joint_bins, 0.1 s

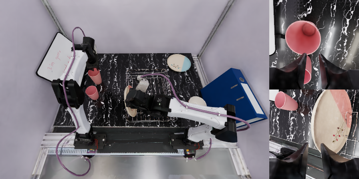R joints 71 83 74 -37 29 62, 175 51 232, 66 43 -61, 14 -87 -46, 27. L joints -4 114 112 -63 -8 -10, 447 299 183, 43 12 -89, 16 -99 -5, 26. Camera -120 11 854, 51 1 -86, 0 -100 -1

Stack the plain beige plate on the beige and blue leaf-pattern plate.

129 129 128 129 129 130 84 128 128 128 128 128 128 78
